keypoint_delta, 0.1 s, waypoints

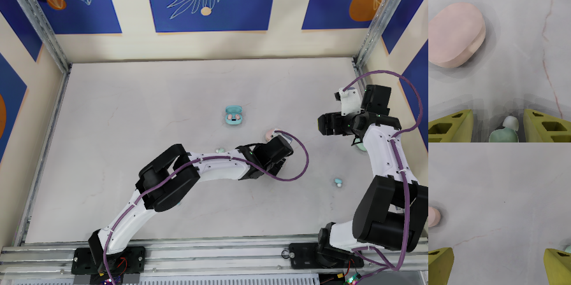R 354 812 548, -13 78 62, 98 3 17, 71. L 177 944 498, 37 75 55, 79 6 -61, 37. Camera 959, -1 86 51, 100 2 0

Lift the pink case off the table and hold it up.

R473509489497496500486493509 L487485499526461525518462529
